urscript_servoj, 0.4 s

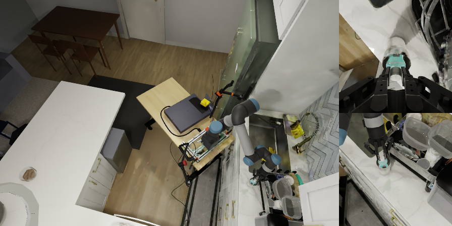R joints -189 -75 114 -139 -114 -114, 550 -56 135, 10 -43 -90, 98 21 0, 21. Camera 380 -864 1732, -43 34 -84, 61 79 0
servoj([-3.3055, -1.3146, 1.9938, -2.4309, -1.9840, -1.9855])
rq_move(193)

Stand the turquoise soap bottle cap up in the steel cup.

servoj([-3.3054, -1.3158, 1.9927, -2.4295, -1.9840, -1.9853])
rq_move(130)
